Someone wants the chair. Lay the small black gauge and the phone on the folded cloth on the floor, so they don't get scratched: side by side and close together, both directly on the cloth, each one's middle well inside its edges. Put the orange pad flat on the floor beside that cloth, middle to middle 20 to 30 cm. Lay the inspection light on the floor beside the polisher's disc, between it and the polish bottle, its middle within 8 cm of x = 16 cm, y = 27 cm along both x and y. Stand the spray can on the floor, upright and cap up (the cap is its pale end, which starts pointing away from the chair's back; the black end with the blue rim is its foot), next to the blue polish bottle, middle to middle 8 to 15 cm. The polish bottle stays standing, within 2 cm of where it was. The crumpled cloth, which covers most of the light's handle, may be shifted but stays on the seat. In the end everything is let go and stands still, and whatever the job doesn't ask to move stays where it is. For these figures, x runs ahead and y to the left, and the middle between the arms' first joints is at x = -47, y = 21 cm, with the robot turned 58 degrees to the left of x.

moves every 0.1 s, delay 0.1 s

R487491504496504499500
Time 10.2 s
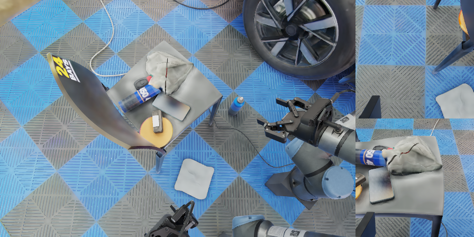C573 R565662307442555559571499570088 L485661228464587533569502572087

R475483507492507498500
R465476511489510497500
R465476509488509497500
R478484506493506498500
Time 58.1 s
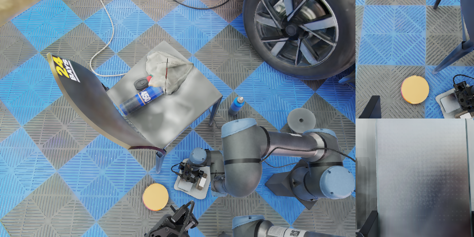C573 R515841266490597476408500539080 L485661228464587533569502572087

R501503500500500500514
R501502500500500500507
R500501500500500500507
R500501500500500500505
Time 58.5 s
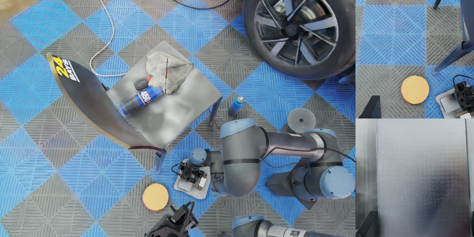C573 R515841266490597476408500539087 L485661228464587533569502572087

hold
hold
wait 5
R500487500
R500474500
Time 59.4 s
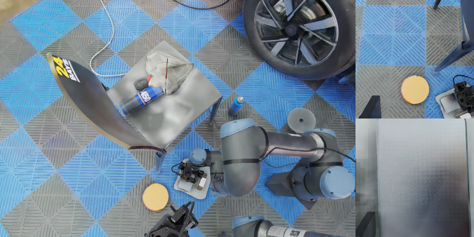C573 R515842266490597476408500539087 L485661228464587533569502572087

R499453503
R498444505
R498437507
R498438507
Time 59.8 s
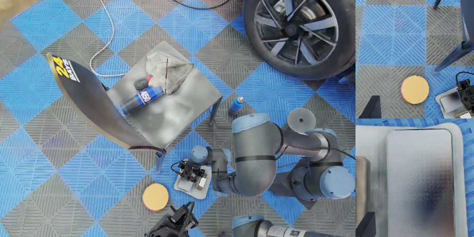C573 R515826267490597476408500539087 L485661228464587533569502572087

R498437508500500500493
R498437508500500500493
R498437507500500500493
R498437507
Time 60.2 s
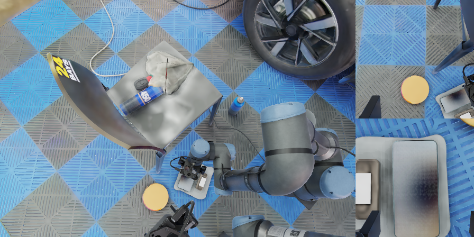C573 R514804270490597476408500539080 L485661228464587533569502572087

R498437507
R499437508
R498437507
R498437507
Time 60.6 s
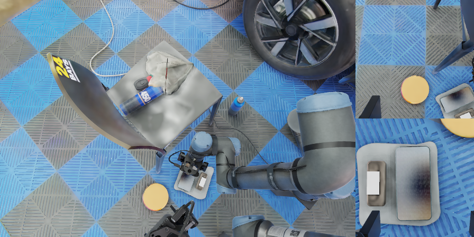C573 R514782272491597476408501539080 L485661228464587533569502572087

R498437507
R498437508
R498437507
R498437507
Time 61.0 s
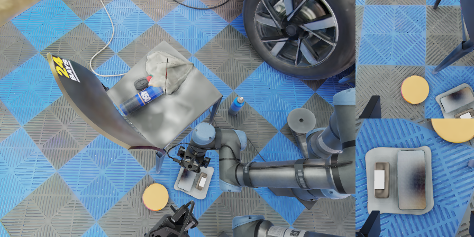C573 R513757275491597476408500539080 L485661228464587533569502572087

R498437507
R498437508
R499459505
R500481502
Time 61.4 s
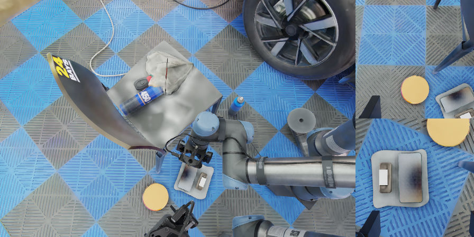C573 R512736277490597476408500539080 L485661228464587533569502572087

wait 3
R496498503500501500500
R485495509499504501500
R469491520499508501500
R454488532498513501500
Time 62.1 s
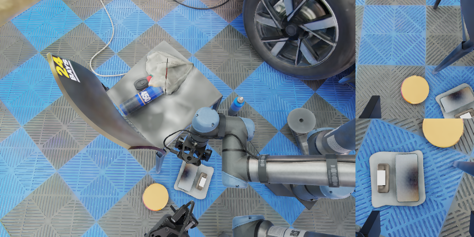C573 R509734279489596476409500541080 L485661228464587533569502572087

R442485544498516502500
R436484554497519502500
R434485563497520503500
R436486571496521502500
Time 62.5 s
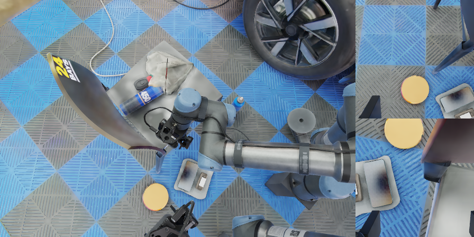C573 R488729295481595476419499559080 L485661228464587533569502572087

R440488577496521503500
R447491579496521503500
R455494577497520503500
R465497571497517502500
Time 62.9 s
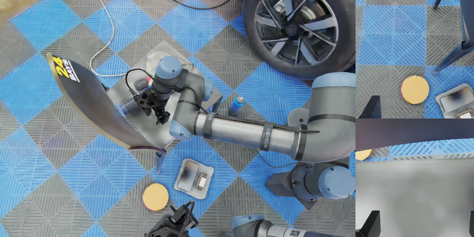C573 R465724326470593479440499580080 L485661228464587533569502572087

R473498561497514502500
R482500547498511502500
R490501529499507501500
R496501513500503500500
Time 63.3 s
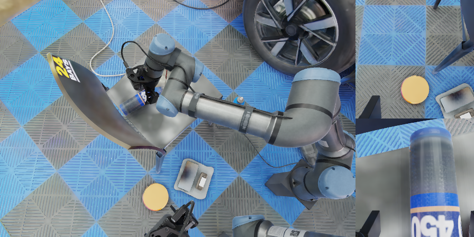C573 R458723343465592481451500587080 L485661228464587533569502572087

R499502504
R500502501
hold
hold
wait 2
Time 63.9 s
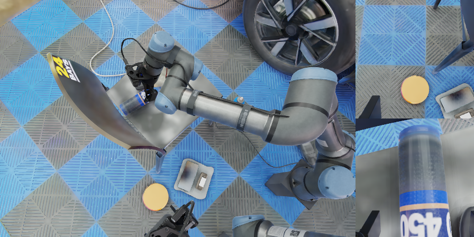C573 R457723345465592481453500588080 L485661228464587533569502572087

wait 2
R498505499
R496511498
R493515497499499500500
R493516496
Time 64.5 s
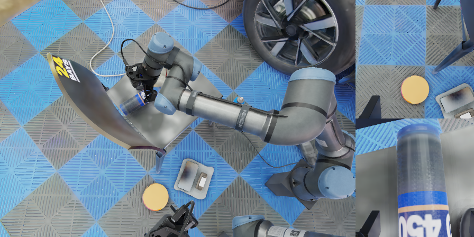C573 R456726345465592481453500588080 L485661228464587533569502572087

R494510497
R495510497500498500500
R494512496
R493515495
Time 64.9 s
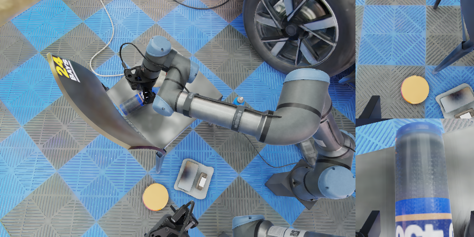C573 R454730344466592480451501587080 L485661228464587533569502572087

R492514495500498500500
R495510497
R495511497
R495511496
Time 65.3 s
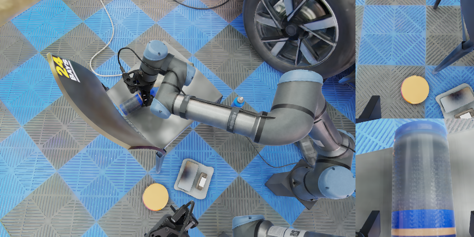C573 R452734343466592480450501586080 L485661228464587533569502572087

R493515495
R495512496
R497510497
R498508497
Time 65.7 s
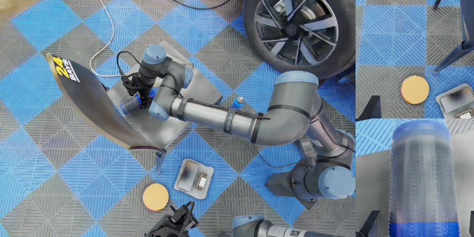C573 R450738342466592480450501586080 L485661228464587533569502572087

R498507497
R498505498
R499503499500500500460
R499501499500500500460
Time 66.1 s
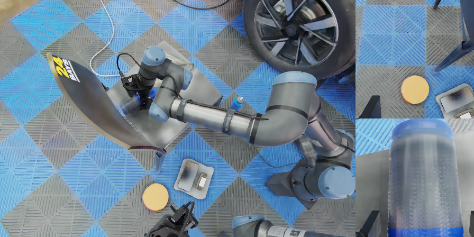C573 R450740342466592479450501586080 L485661228464587533569502572087

R499500499500500500460
R500500499500500500460
R500500499500500500460
R500500499500500500460
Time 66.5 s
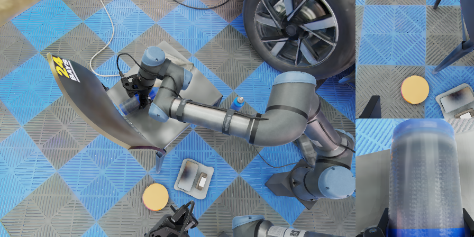C573 R450740342466592480450501586059 L485661228464587533569502572087

R500500499500500500460
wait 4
R505485498
R509470497
R516451497
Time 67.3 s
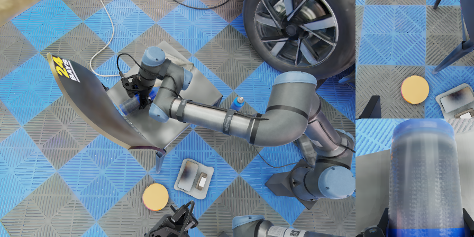C573 R451739341467592479450501586059 L485661228464587533569502572087

R520444499
R527442501499501500490
R530444502498502499490
R520464501
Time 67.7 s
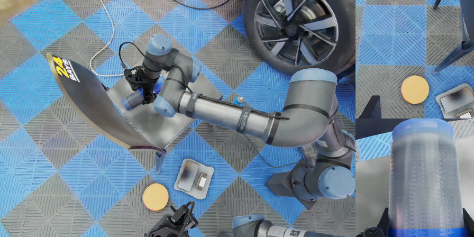C573 R458721341467592479450502587059 L485661228464587533569502572087

R509482501
R500497500
R500498500
R500498500
R500498500
R500498501
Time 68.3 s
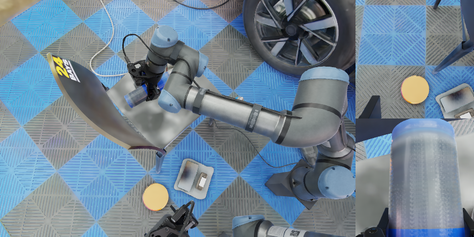C573 R462714341467592478451503587059 L485661228464587533569502572087

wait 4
R512496514498506499490
R545486551491519496490
R591473593482537492490
R575478575486529494490
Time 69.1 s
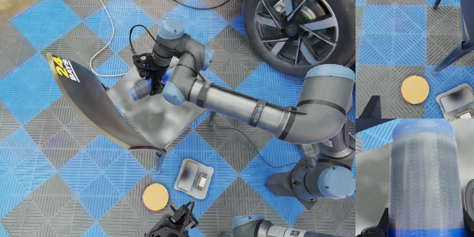C573 R471711351467592477464510593059 L485661228464587533569502572087

R593471577483535493490
R608467575480539493490
R598472568482535494490
R580475546485528497490
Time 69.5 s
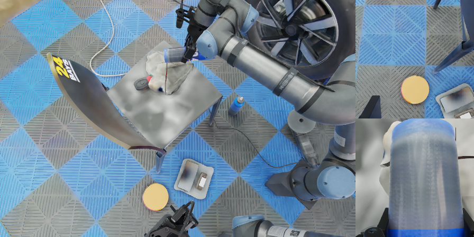C573 R508700381463589472511534593059 L485661228464587533569502572087

R554484528490519498490
R548487525491516498490
R511496505498504499490
hold
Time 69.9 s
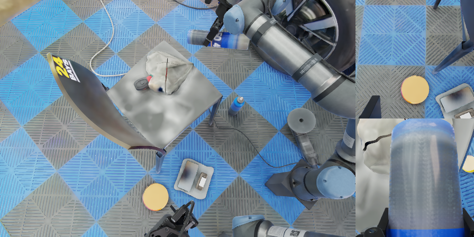C573 R527694392459586471532544584059 L485661228464587533569502572087

R500502500
hold
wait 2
R501511503497502499490
R506535511491508495490
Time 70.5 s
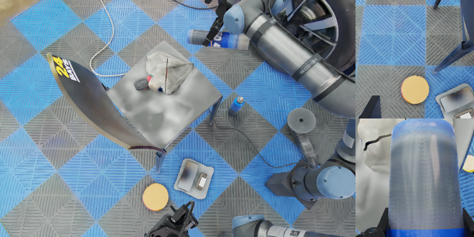C573 R527695392459586470533544583059 L485661228464587533569502572087

R514570520482516489490
R525604528473524482490
R536631528466530477490
R548649523461535473490
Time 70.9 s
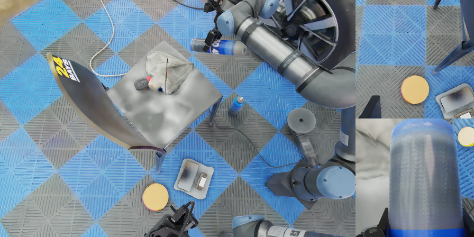C573 R532721398465584458556555562059 L485661228464587533569502572087

R535600512474524481490
R541604505473524480490
R548613497470527476490
R543600497473523479490
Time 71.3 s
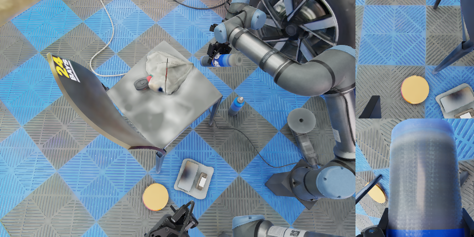C573 R547763403469573439585550517059 L485661228464587533569502572087

R544593489474522479490
R545591483473521479490
R558615474467526473490
R545587475474520479490
